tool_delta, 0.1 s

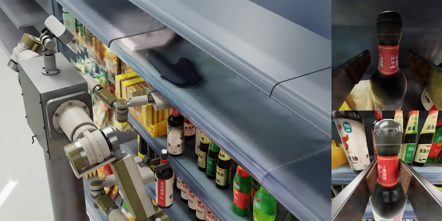R -5 1276 1663, 87 1 49, 49 -1 -87, 33. L 98 1123 1958, 96 0 29, 29 0 -96, 67. Camera 1343, 0 53 85, 100 0 0

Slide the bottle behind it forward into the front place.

R500500500500500500467 L500500502500500500501
